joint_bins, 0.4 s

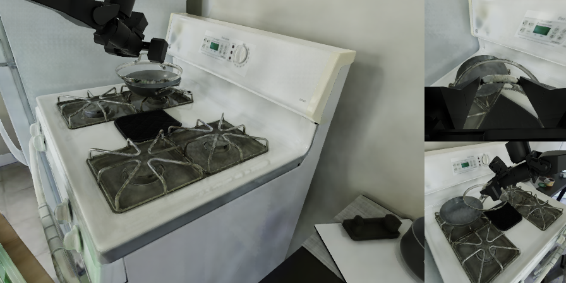R joints 22 116 95 -11 -9 -5, 535 242 190, 71 45 -53, 53 -85 -1, 71. Camera 197 -517 394, 54 66 -52, 80 -60 6

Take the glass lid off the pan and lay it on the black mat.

113 76 55 147 126 127 92
